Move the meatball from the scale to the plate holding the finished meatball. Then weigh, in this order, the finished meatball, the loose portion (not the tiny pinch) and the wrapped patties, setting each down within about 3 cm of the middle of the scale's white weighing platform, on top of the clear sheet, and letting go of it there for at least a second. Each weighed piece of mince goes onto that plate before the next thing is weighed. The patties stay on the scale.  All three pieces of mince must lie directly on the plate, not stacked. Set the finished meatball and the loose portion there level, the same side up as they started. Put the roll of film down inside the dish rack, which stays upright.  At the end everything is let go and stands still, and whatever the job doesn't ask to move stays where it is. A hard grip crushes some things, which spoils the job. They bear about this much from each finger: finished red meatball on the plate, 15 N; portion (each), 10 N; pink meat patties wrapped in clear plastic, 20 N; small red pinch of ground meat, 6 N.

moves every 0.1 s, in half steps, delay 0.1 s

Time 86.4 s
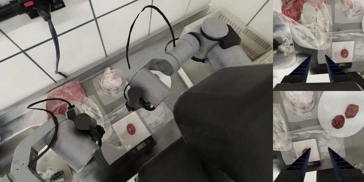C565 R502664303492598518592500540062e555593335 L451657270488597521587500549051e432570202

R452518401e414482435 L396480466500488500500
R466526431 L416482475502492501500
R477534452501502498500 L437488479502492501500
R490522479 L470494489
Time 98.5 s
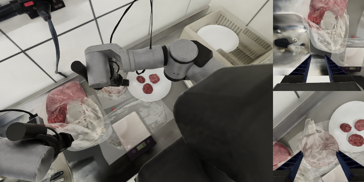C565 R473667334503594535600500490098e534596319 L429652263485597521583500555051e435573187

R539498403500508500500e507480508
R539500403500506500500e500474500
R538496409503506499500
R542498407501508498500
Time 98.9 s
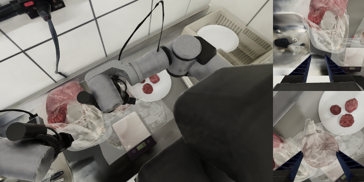C565 R481667313505594534598501483098e535593320 L429652263485597521583500555051e435573187

R537500402500506500500
R537502402500506500500e482476475
R539504403500508500500e478468468
R531518426502506501500
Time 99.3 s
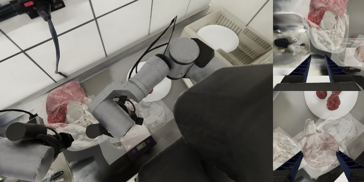C565 R489667293508594533597500474098e531591316 L429652263485597521583500555051e435573187

R527534440500504500500
R518534464
R512532481e491486482
R505526494e494478486
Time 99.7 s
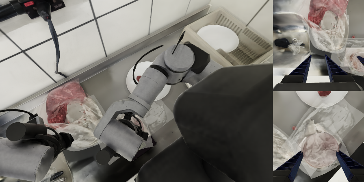C565 R493673282509594532596500472098e528591311 L429652263485597521583500555051e435573187

R504520502
R504512500
R503506499
hold
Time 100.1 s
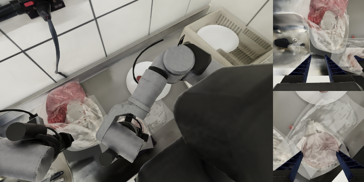C565 R493676281509594533596501472098e527589310 L429652263485597521583500555051e435573187

hold
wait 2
R500502500501500498514
R500502500501500498506
R502498501
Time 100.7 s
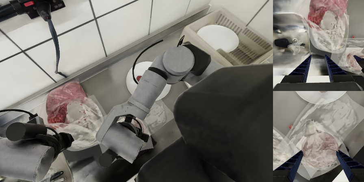C565 R494677281509594533596500472102e527590310 L429652263485597521583500555051e435573187

R502494501
R502478501
R500460500e504468500
R498438499e507454499
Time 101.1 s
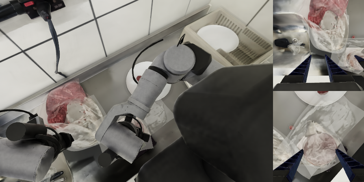C565 R494674281510594533596500471104e528588310 L429652263485597521583500555051e435573187

R497422501
R497452501
R496486498
hold
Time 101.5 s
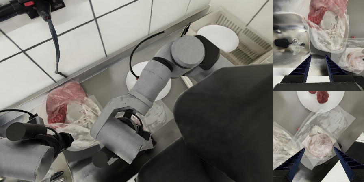C565 R494663282509594533596501471104e529581310 L429652263485597521583500555051e435573187

hold
R523500525500494500494
R545500552500488500494
R566502581500482500487
R578502592500478500487
